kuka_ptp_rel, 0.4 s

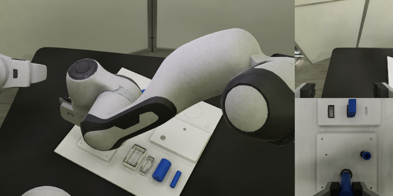R joints 19 49 35 -99 -38 136 142, 417 260 62, 0 1 -100, -41 -91 -1, 16. L joints 95 36 -58 -125 119 185 -24, 518 482 209, 71 0 -71, 0 -100 0, 75. Camera -125 64 955, 61 5 -79, 9 -100 0

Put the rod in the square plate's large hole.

R: PTP_REL {A1 0.05, A2 0.56, A3 -0.21, A4 0.11, A5 -0.46, A6 0.38, A7 0.18}
R: GRIP(0.0)
L: PTP_REL {A1 0.05, A2 -0.01, A3 -0.04, A4 -0.03, A5 0.00, A6 0.00, A7 0.00}
L: GRIP(78.0)
